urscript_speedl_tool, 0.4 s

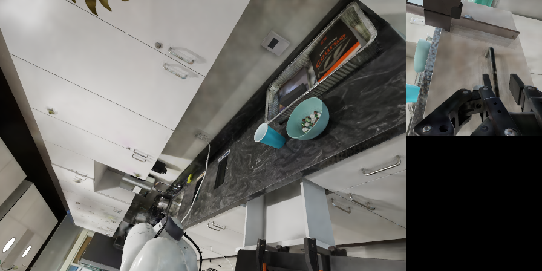R -589 658 498, 99 14 9, -12 97 -21, 30. Camera 529, -38 20 90, 47 88 0

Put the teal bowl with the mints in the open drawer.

speedl(in_tool([0.001, 0.000, -0.001, 0.00, 0.00, 0.00]), a=5)
rq_move(169)
